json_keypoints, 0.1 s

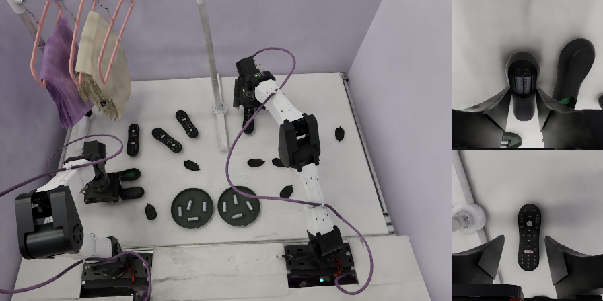R 552 -134 62, 51 -1 -86, -11 -99 -5, 66. L 233 337 21, 5 19 -98, 99 8 7, 41. Camera -166 -26 967, 50 -1 -86, -5 -100 -1
{"right": {"points": [490.8, -132.2, 164.8, 557.1, -91.3, 64.0, 547.5, -176.2, 59.5]}, "left": {"points": [227.0, 314.5, 138.6, 263.3, 339.7, 23.0, 203.1, 334.6, 18.9]}}

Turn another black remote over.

{"right": {"points": [486.1, -133.8, 160.1, 548.6, -97.4, 55.1, 537.3, -183.0, 54.1]}, "left": {"points": [227.8, 319.5, 133.9, 249.6, 345.7, 16.6, 204.1, 340.8, 15.9]}}
